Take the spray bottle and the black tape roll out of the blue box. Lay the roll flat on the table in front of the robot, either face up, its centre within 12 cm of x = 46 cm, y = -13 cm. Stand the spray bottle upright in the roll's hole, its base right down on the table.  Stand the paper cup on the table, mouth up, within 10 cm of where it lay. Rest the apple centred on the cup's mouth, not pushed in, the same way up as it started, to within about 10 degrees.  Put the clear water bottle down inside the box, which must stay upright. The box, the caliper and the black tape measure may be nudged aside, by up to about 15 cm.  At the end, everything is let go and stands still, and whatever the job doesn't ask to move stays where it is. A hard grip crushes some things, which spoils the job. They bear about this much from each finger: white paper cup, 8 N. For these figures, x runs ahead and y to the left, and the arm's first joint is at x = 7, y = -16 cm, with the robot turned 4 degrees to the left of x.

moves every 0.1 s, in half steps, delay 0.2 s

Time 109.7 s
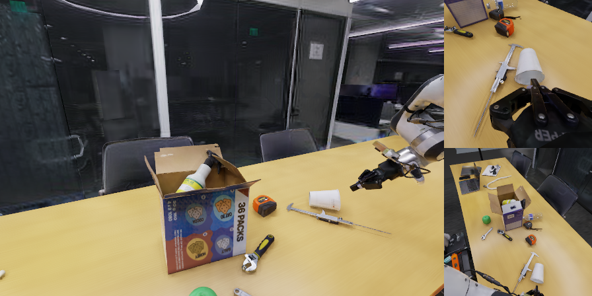C519 R627608443427564521529502596000e629493344

R464576522504500494500
R466554522506500492500
R468534522506498492500
R474504520506498492500
R476482518506498492500
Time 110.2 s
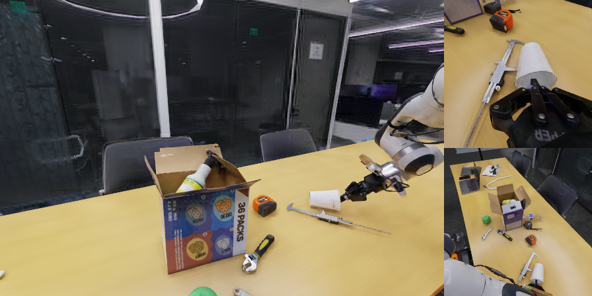C519 R619621445426564521531504595000e628501349

R478466516504500490500
R476454514502502490500
R468446512498502480500
R464442508494502470500
R458446500490500458500
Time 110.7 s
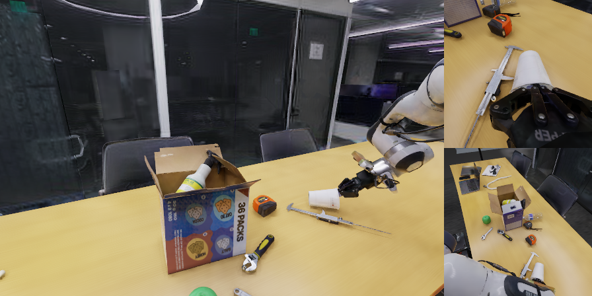C519 R613619449426564521529502596000e625501349

R454448494486498448500
R454456490484498444500
R456462490484500440500
R462472492486500444500
R468482494488500446500
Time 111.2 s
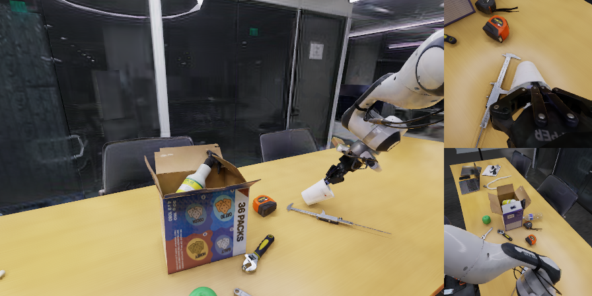C519 R603609454440578517530502595000e614493346

R474492498490500452500
R480498504490500454500
R492516508490500450500
R502534512490498446500
R508552512488498442500
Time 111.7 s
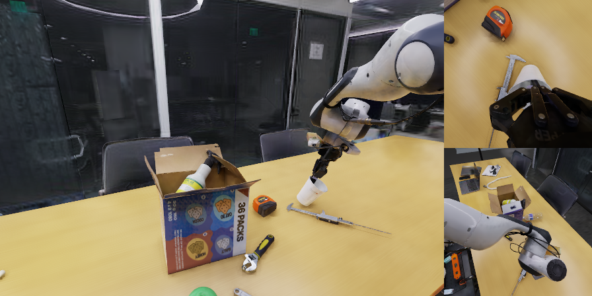C519 R592605454467594507531503595000e599491343

R510560510486496442500
R522550508486496442500
R534536508486496444500
R540506508490496450500
R540484506490496456500
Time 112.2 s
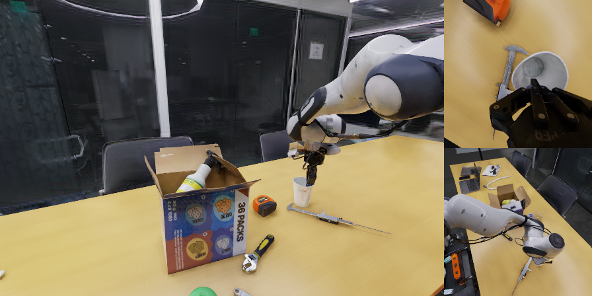C519 R590614453498600498532502595000e588500345

R526452506496496476500
R512424510502496494500
R504398510508496516500
R500382504510496532500
R500374492508494530540
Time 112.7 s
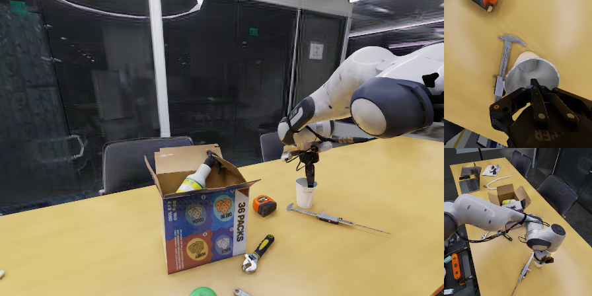C519 R593612455513599495532500595000e584504345

R500374482504492522540
R494410474500492514540
R486448474498492510540
R488480476498490506540
R494498478498490502540
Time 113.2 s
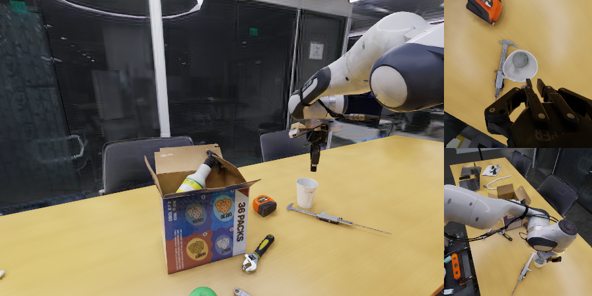C519 R594592458502600501534499594024e589494342

R498500480498490502540
R500496484500490502540
R500492486500492502533
R498490492502496502524
R498490496502498500516
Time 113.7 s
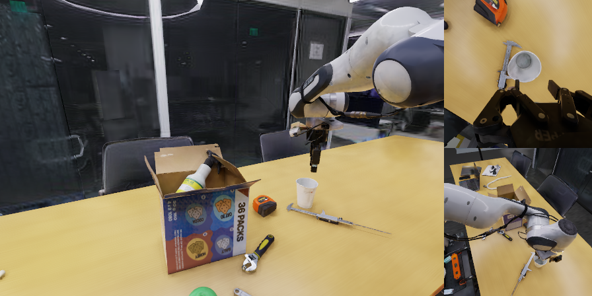C519 R593592456500600499531501595068e589493341

R498494500502498500507
hold
R504504502
R506506504
R504504504
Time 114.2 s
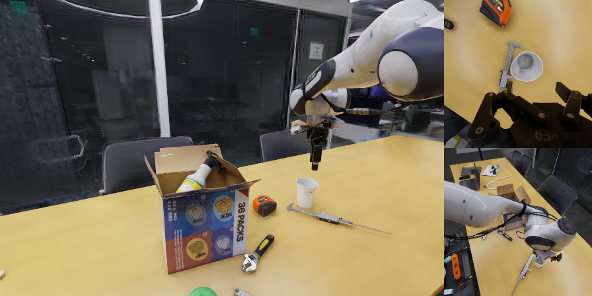C519 R593590454499600499530501595088e590491339

R504502504
R502500504
R502500504
hold
hold
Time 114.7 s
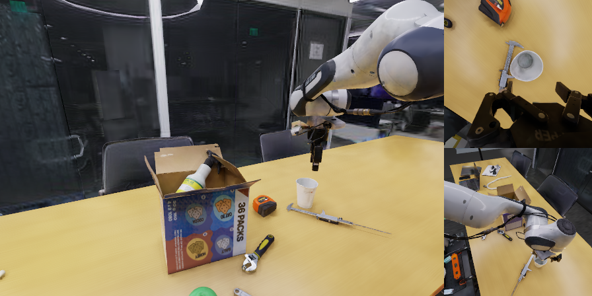C519 R593590454500600500529501596088e590490339

R490500476500496498500
R478500448500492498500
R466500420500486500500
R470498422500488502500
R470492410500486502500
R476490402500486502500
R476490394498484502500
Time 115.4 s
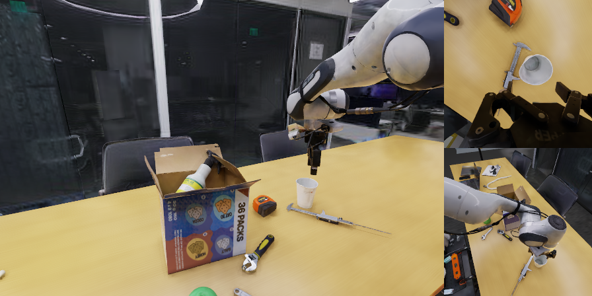C519 R588592448501600500524500597088e588486334

R482492408498488504500
R482492408500486504500
R482492406500484502500
R478494398500482502500
R482492414500486502500
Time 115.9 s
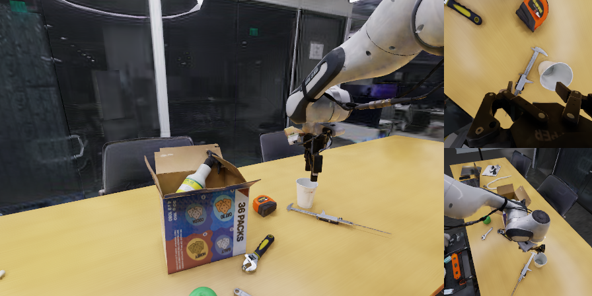C519 R582592434501600500514500599088e588476325

R480492414500484502500
R480492412500482502500
R476494404500480502500
R482494420500486504500
R480494418500484504500
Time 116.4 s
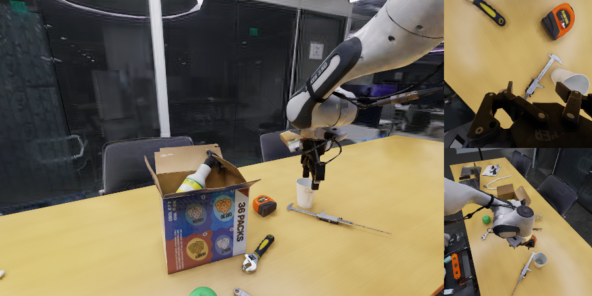C519 R576592419502600500503500600088e591469316

R478494416500482504500
R474494410500480502500
R478494424500484504500
R474496422500482504500
R472496420500482504500
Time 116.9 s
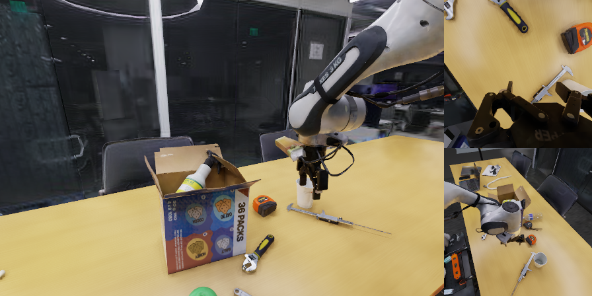C519 R570592405502600500489501599088e595464308

R466498414500478504500
R472496428500484504500
R472496426500482504500
R470498424500480504500
R466500418500478502500
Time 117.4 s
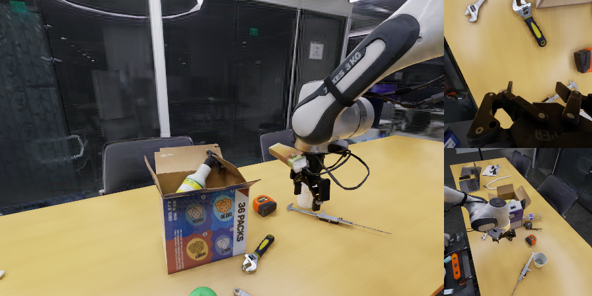C519 R562593392501600500474501597088e600461301

R472498432500484502500
R470498432500482502500
R466500430500482502500
R462502422500480502500
R470502436500486502500
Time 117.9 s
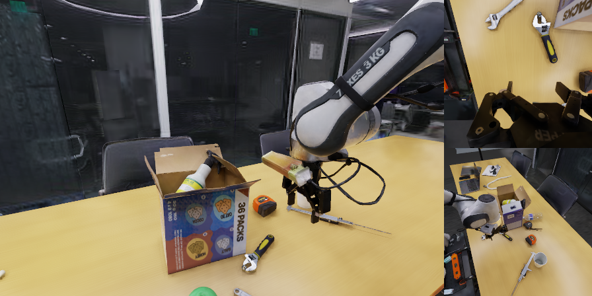C519 R555593379501600500459501591088e604459297

R466502438500486502500
R460504440500486502500
R452506434500484502500
R462506448500488502500
R456508450500488502500
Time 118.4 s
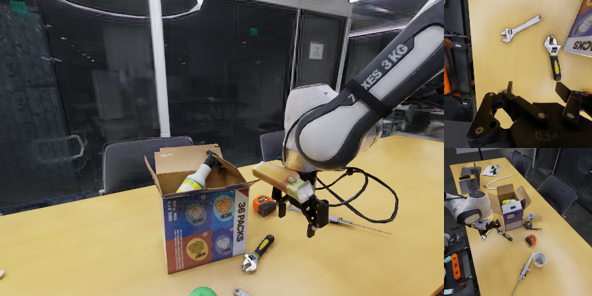C519 R546595366501600500446500584088e605458293

R450508452498490502500
R440512448498488500500
R452512458498492500500
R444518462498494500500
R436522468498496500500
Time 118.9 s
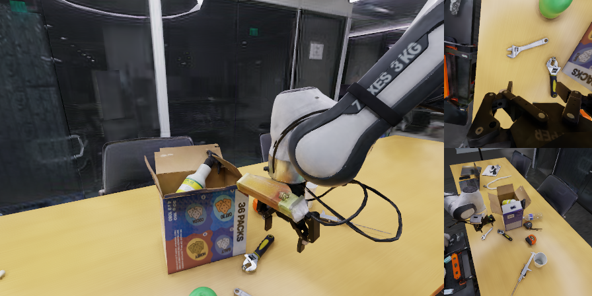C519 R535595355500600501435500576088e603458292

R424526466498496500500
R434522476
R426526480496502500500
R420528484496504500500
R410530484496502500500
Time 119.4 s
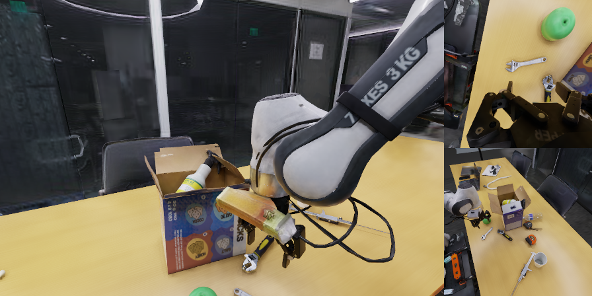C519 R524598347500600502428499569088e598459291

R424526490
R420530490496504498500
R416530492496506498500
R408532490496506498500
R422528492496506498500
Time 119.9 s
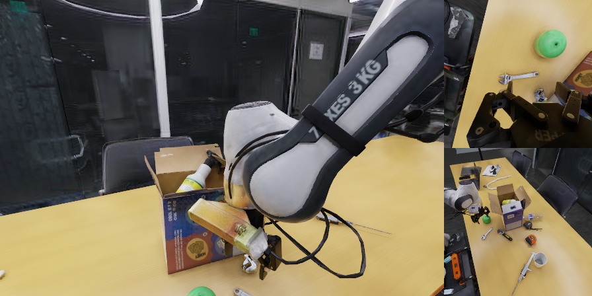C519 R511601343500600502424499565088e589461292

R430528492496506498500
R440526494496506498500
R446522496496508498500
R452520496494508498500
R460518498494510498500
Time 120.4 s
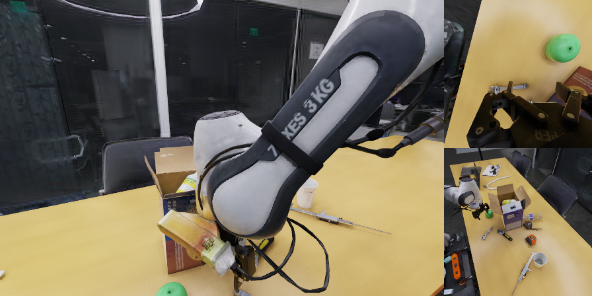C519 R498604340499600502422498563088e580465293

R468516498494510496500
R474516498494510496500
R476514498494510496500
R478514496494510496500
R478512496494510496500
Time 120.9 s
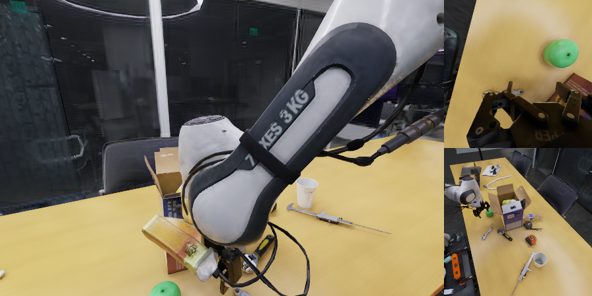C519 R492605339498600502421497562088e575468294

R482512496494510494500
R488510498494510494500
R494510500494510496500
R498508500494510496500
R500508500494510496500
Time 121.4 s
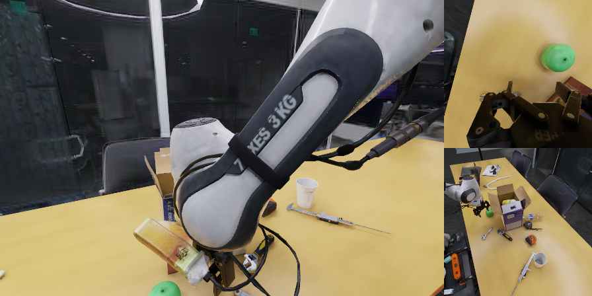C519 R489606338498600502421497561088e573469294

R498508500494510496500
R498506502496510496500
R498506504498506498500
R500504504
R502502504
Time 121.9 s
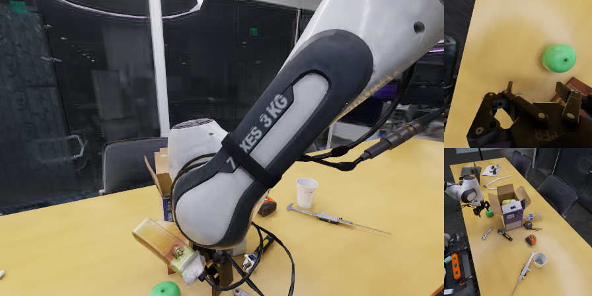C519 R489607338500600500423499564088e572470294

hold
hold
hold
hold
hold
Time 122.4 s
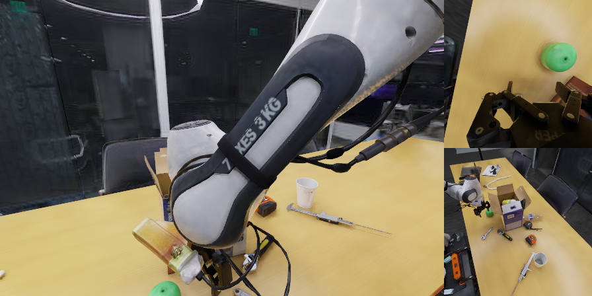C519 R489608339500600500424500565088e571470295

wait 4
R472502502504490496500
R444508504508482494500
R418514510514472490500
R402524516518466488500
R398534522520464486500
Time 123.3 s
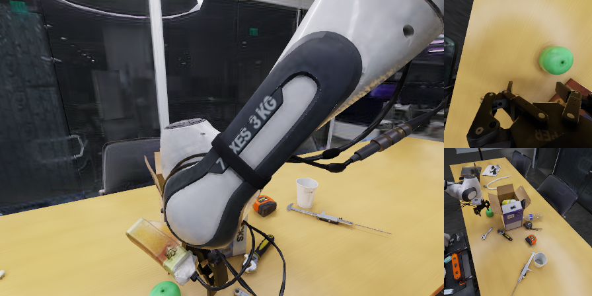C519 R485607338501600501422500562088e569471294

R396538526520464486500
R422558532516472488500
R448572534512480492500
R472578536508484494500
R486560532506488496500
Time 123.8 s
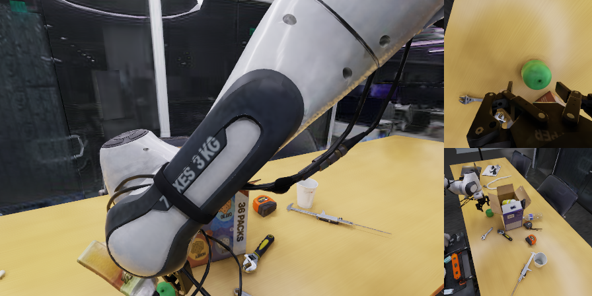C519 R469611338505599510412500548088e558480293

R488550530506490498500
R488540526506490500500
R488538524504490502500
R490536522504490502500
R490534520504490502500
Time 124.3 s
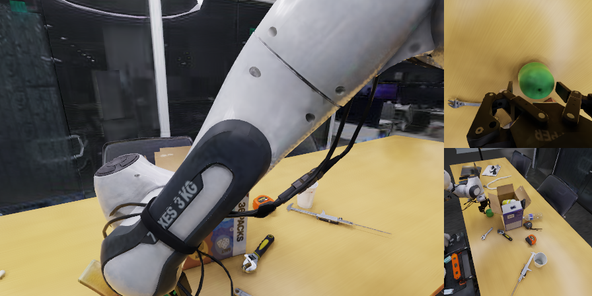C519 R468620340509599512411502546088e552487294

R492534520504492502500
R492532520504492504500
R492532520504492504500
R494530520504492502500
R494524518502492502500
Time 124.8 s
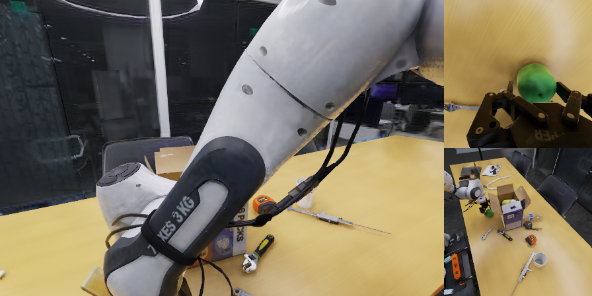C519 R468624341509599513411502546088e551489295

R492518518502492502500
R490514516502492504500
R490512516502492504500
R490512514502492502500
R492512514502492502500
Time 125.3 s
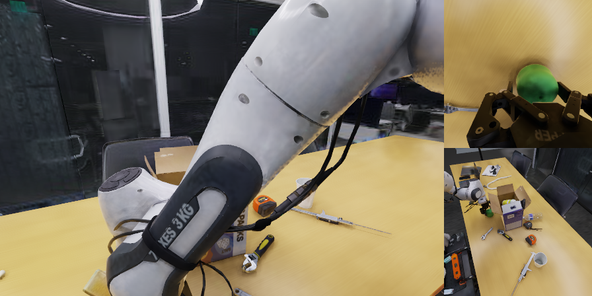C519 R468626341509599513411502546088e550491295

R492512512502492502500
R494510506
R496506500
R498502498
R498498496
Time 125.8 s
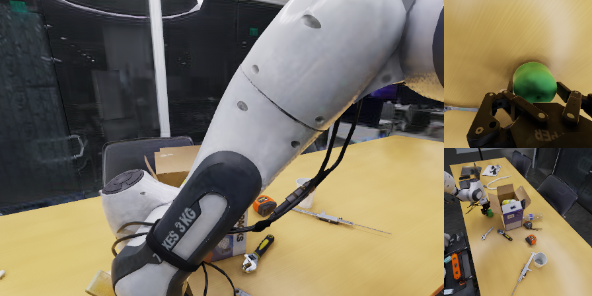C519 R467628343507599514410500543088e549492296

R500496498
hold
hold
hold
hold
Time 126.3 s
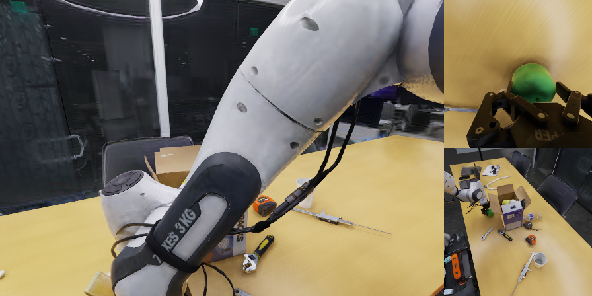C519 R467628343507599514409500542088e549492296

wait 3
R502496498500500500460
R502496498500500500460
R502496498500500500460
R502496498500500500460
R506476492500500500460
R510452486500500500460
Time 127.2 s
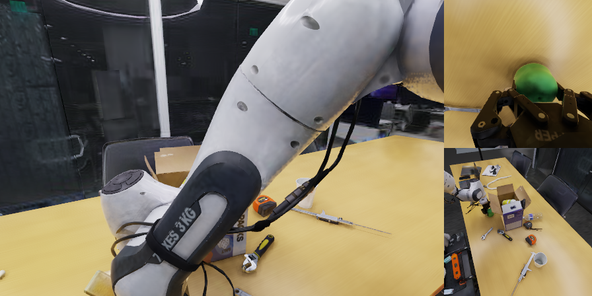C519 R467628343507599514409500542074e550492296

R538440490500490498460
R566438494500482498490
R588444498498478496490
R602452504498474498490
R606458510498472500490
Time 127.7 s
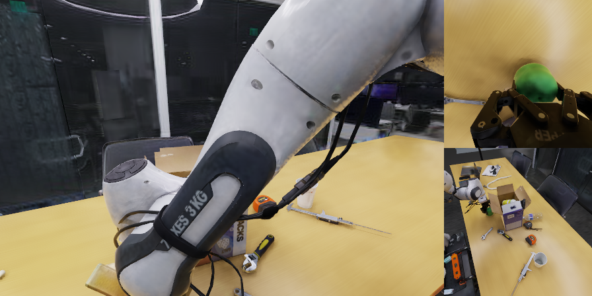C519 R470621343506599515407500537074e553487296

R608462512500470502490
R584470506500478502490
R582468504500478504490
R584466504500476504490
R592464508500472504490
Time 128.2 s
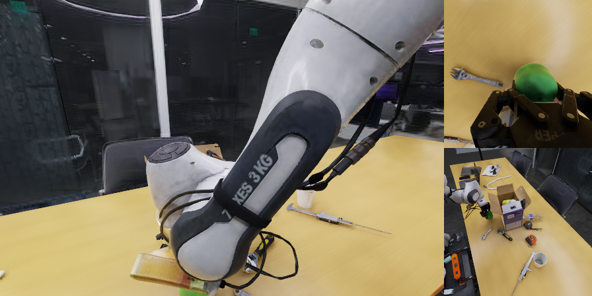C519 R486615346505599515402502522074e565476296

R576470508500478502490
R580468514500478502490
R582466518500476502490
R590466522500474504490
R574470518500480504490
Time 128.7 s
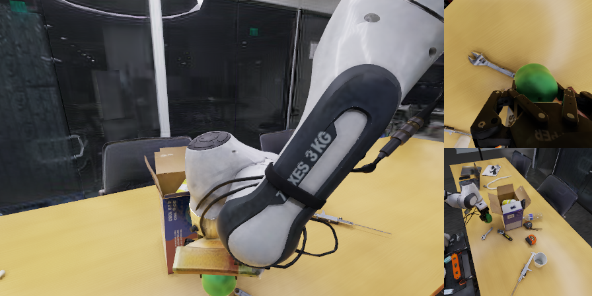C519 R500611348503599515400502506074e575469296

R576470524500480504490
R576468528502478504490
R582468536502476504490
R568472530502482504490
R568472536500484504490
